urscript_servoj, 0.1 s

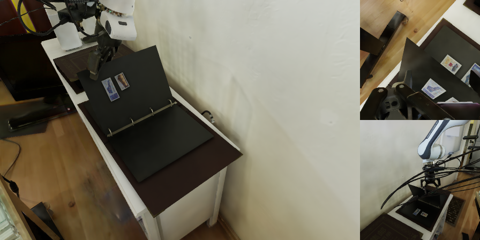R joints 29 25 -34 -129 39 124 27, 449 26 189, -27 34 -90, 86 51 -7, 80. Camera 182 -589 570, 50 52 -69, 70 -72 -3
servoj([0.5062, 0.4366, -0.5870, -2.2461, 0.6809, 2.1610, 0.4703])
rq_move(23)

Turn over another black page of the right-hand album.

servoj([0.5001, 0.4352, -0.5875, -2.2445, 0.6816, 2.1599, 0.4528])
rq_move(25)
